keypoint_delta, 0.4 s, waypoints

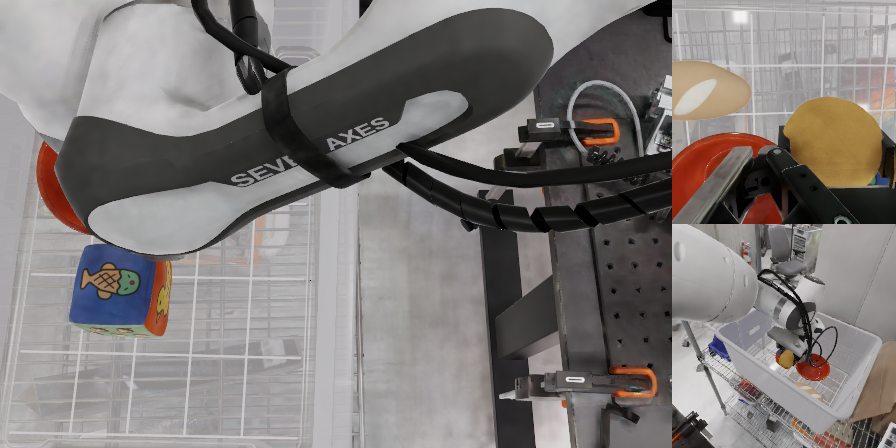R -141 660 206, 12 99 -11, 0 -11 -99, 58. Camera 796, 0 96 29, 100 0 0

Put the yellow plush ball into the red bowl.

R457516555446494479450509558
